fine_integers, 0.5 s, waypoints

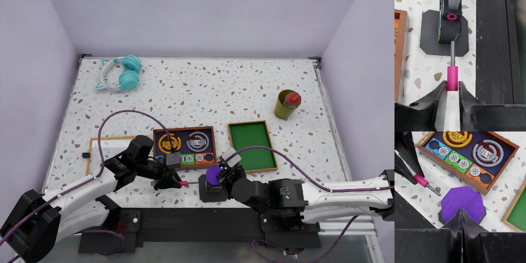R 109 -56 161, 67 58 -46, 66 -76 0, 0. L 113 72 84, -6 -88 -47, -97 -5 23, 14. Camera -170 24 964, 48 -1 -88, 0 -100 1
10916,-5619,16065,-22604,-8438,-13725,0,11251,7181,8364,16546,-13634,7502,1369

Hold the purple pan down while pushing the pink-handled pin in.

10914,-5430,17688,-22413,-8233,-13757,0,11252,7181,8364,16546,-13634,7502,0
